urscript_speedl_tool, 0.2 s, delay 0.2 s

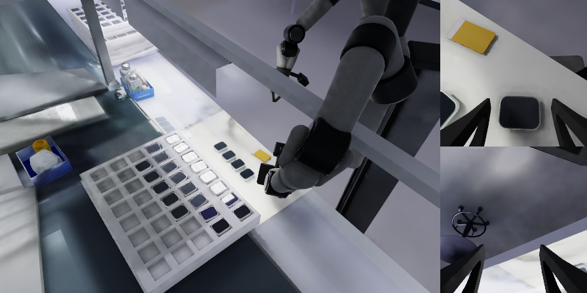R 217 750 1030, -18 98 0, 0 0 -100, 56. L 189 822 675, 22 70 68, 95 0 -31, 62. Camera 846, 0 71 70, 100 0 0

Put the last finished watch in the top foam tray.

speedl(in_tool([0.000, 0.000, 0.000, 0.00, 0.00, 0.00]), a=5) # right
rq_move(98) # right
speedl(in_tool([-0.021, 0.000, 0.012, -0.05, -0.01, 0.04]), a=5) # left
rq_move(78) # left
